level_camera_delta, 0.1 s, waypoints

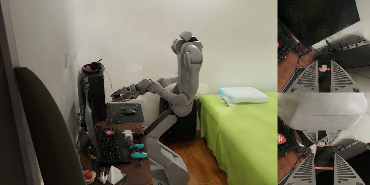R -171 745 1923, -95 24 -19, -31 -81 51, 61. L -212 736 1875, -83 48 28, -30 -81 50, 39. Camera 1007, 0 34 94, 100 0 0

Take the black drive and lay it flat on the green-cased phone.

R500500500500500500494 L533480489500500500502
